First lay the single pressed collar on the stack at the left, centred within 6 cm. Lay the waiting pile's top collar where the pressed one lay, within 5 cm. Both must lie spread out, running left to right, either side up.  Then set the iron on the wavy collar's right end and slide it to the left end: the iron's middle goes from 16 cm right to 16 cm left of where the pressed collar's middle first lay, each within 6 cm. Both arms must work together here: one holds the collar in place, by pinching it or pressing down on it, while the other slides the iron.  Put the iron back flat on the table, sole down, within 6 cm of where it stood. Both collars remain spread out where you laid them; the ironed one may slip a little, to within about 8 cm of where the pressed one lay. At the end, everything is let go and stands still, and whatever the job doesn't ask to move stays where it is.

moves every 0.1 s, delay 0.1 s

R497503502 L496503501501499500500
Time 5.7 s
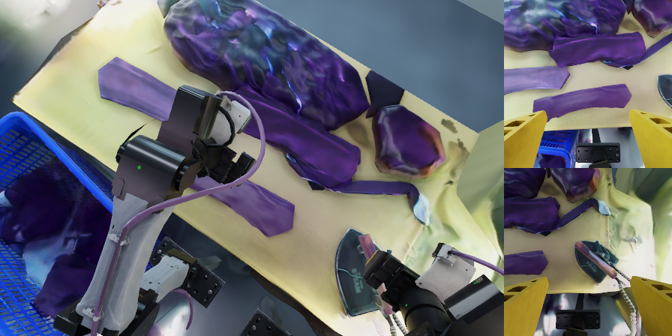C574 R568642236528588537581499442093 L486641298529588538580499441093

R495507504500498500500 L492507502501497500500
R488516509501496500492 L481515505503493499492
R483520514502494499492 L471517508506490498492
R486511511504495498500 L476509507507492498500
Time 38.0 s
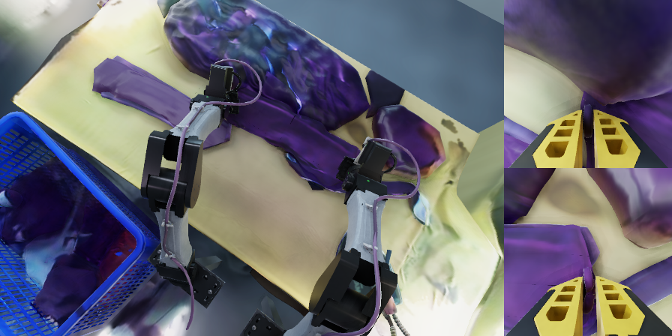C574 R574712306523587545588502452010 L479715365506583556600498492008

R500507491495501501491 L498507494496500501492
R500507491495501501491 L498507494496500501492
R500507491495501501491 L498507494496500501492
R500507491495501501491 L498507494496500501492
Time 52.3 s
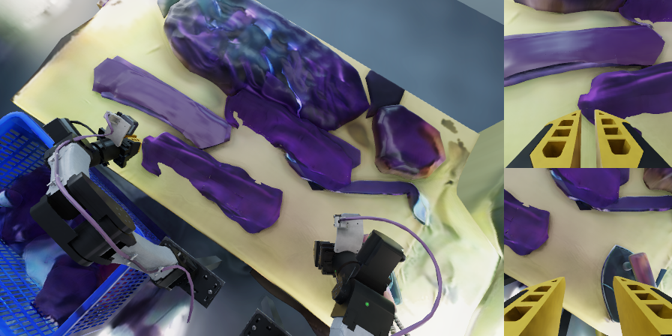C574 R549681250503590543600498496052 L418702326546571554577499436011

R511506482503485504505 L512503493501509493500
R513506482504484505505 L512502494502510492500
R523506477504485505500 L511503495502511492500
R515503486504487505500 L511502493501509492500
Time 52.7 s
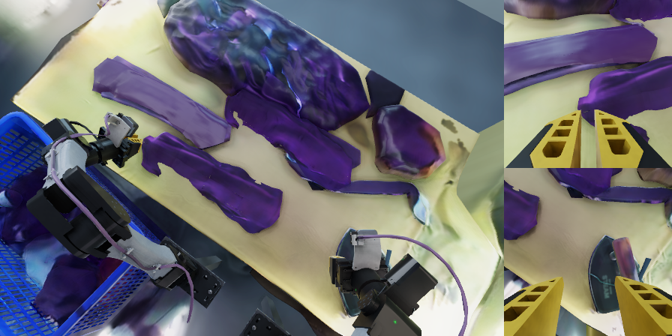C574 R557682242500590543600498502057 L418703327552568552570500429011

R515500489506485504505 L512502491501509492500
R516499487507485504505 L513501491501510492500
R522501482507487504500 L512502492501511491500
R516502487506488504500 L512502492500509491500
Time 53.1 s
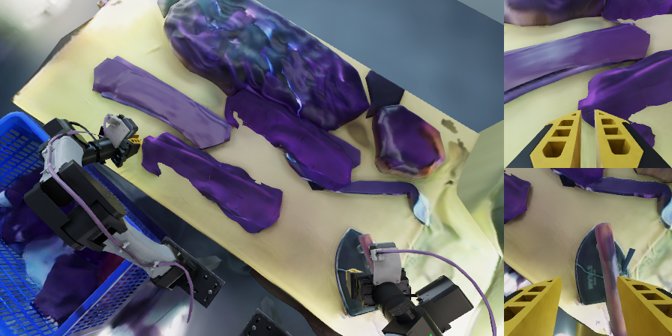C574 R567682236498590543600498509061 L418704327558565549563502423011

R509501491507487504500 L513502491499508491495
R506500494507488505500 L513500490499506491495
R507500493507491505500 L512500491499506492500
R505500495507492505500 L512500490498505492500
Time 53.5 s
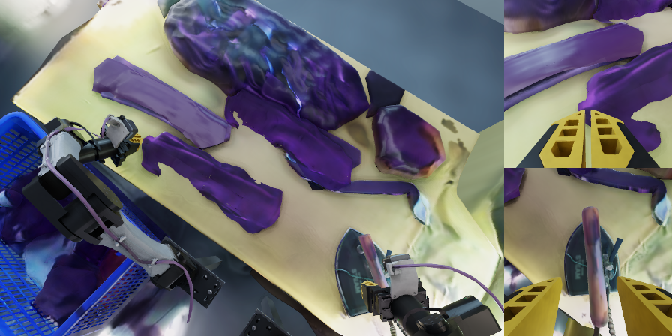C574 R574683231495590543599498516061 L419705327563562546557504418002

R502500497507493506500 L511499491498504492500
R500500498506494506500 L511499491497503492500
R499501499506495506505 L511499491497502492496
R499501499506496506505 L511500491496502492500
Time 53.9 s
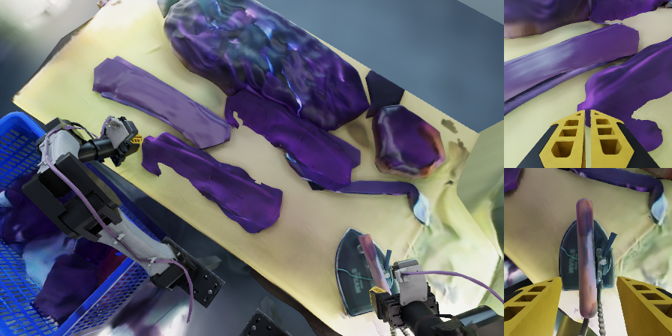C574 R578682228493590543598497521063 L419706328565561545553505415000

R499501499507496506500 L511500491496502492500
R500501499507496506500 L509500492497502492500
R497501501507497506500 L508499493497501494500
R495501503506497506500 L507498494497501494500
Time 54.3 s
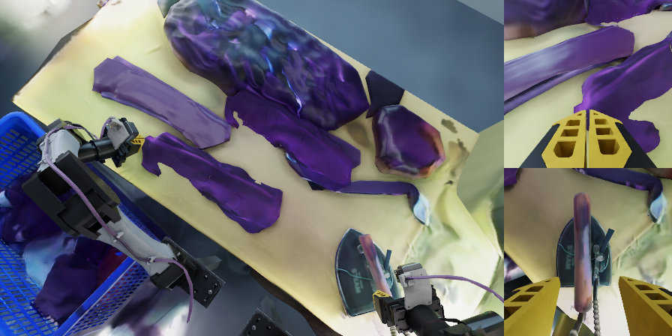C574 R580683226493590543597497523065 L420706327568559543551503414000

R493501504506498507500 L506499495497500495500
R493501504506499507500 L504499496498500497500
R493501504506499507500 L502500498
R493501504506499507500
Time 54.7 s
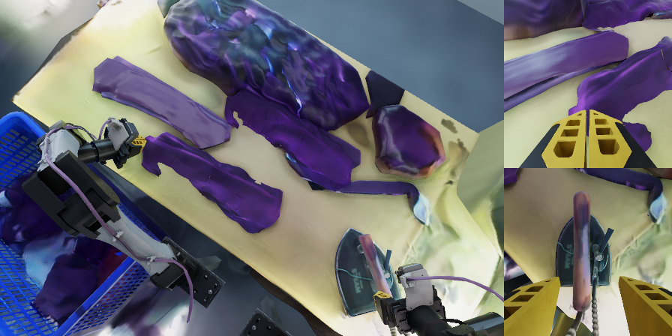C574 R580683226492590543597498524065 L422705325571557541551499414000

R494501504506499506500
R495500504505499504500
R496498503504499502500
R497499502
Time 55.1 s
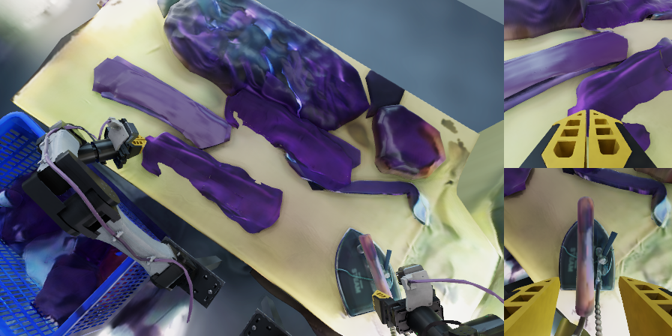C574 R579683227487587547597501525065 L422705325571557541551499414000

hold
hold
hold
R500501499
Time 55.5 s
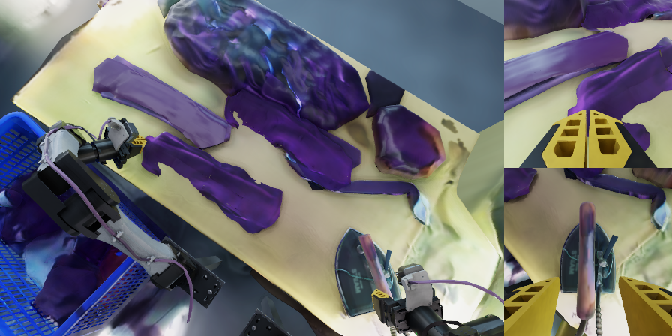C574 R578682228486586549597501525065 L422705325571557541551499414000

R500501499
R500502499
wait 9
R498507502 L500506499
R497513505499501500500 L501511499
R497519510 L501518499
R501519514500502497500 L501521500
R504517516500502495500 L500521501
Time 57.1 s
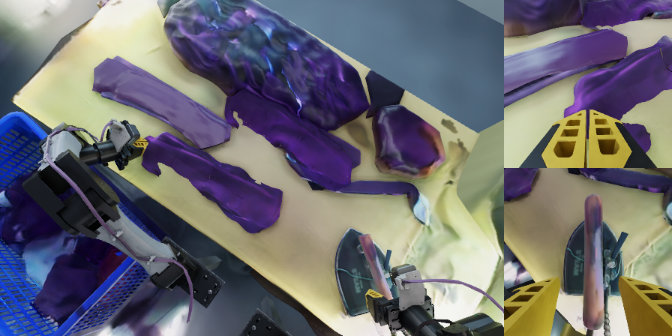C574 R575687228483586548597505525065 L422708324571557541551498414000

R506513515501502495500 L499517502
R508510513501502494500 L499515502
R508508512501502495500 L499513502
R507507511500502495500 L499513502
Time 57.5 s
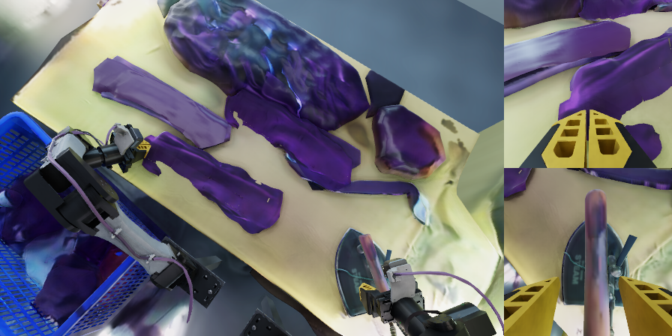C574 R574692230484586548597505524065 L423713324571557541551498414000

R507506511500502496500 L499512502
R506505510500501496500 L500510501
R506506509500501496500 L500511501
R505507509500501496500 L500511501
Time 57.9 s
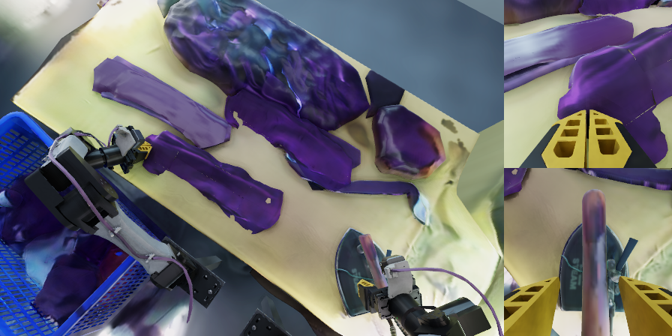C574 R574694232485586548597504524065 L423715324571557541551499414000

R505505508500501497500 L500511501
R506503507500501497500 L500510501
R507501506500501497500 L500510500
R506501506500501497500 L500510500
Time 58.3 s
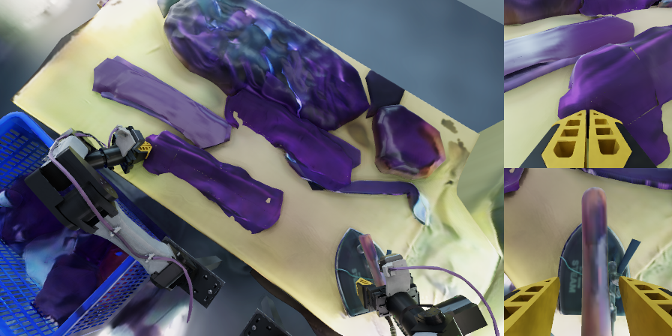C574 R574695232485586549597503523065 L423715325571557542552499414000

R506501506500501497500 L500510500
R506500505500501497500 L500510500
R504501504 L500509500
R503501502 L500509500
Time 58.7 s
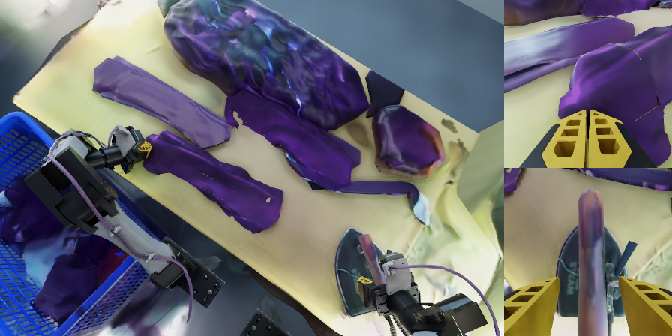C574 R575696233487586549597502523065 L423715325571556543552499415000

R502501501 L500509499
L500509499
L500509499
L500509499
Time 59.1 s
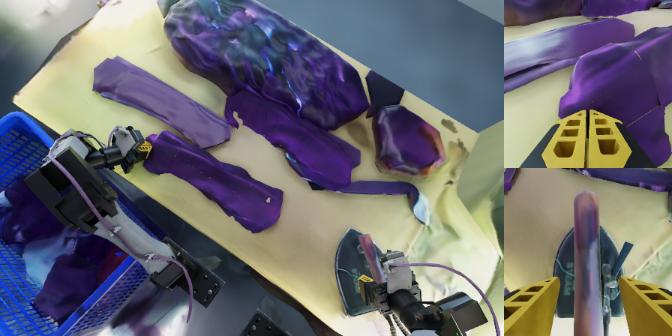C574 R576696234488587549598501522065 L423715325571555543552499415000

L500509499
R499500500500499500460 L500509499
R499499500500499500460 L500509499
R500500500500499500460 L500509499
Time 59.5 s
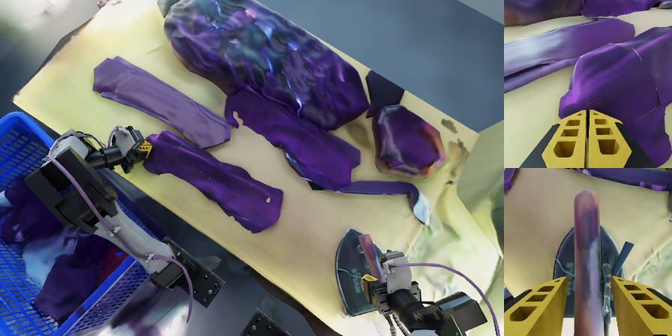C574 R576696234488587549597501522039 L423715325571555543552499415000

R500499500500500500471 L500509499
R500499500500500500471 L500509499
R500499500500499500471 L500509499
L499509499
L499509499
L500509499
L500509499
L500509499
L500509499
L500509499
L500509499
R500495500 L499509499
R501490500 L499509499
R500477500 L499509499
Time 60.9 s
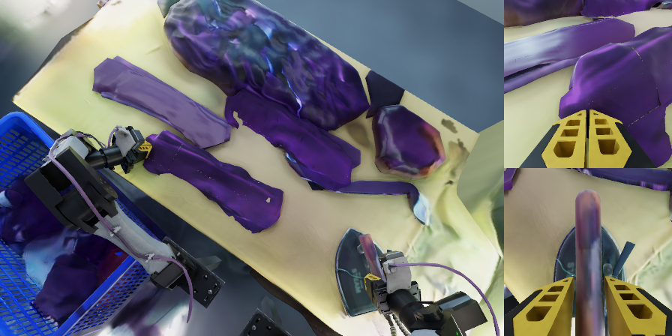C574 R576696234488587548597501523031 L423715325571555543552499415000

R500463500 L500509499
R495449503 L500509499498501502500
R490435508504501499490 L500509499498501502500
R479432520508499498490 L500509499
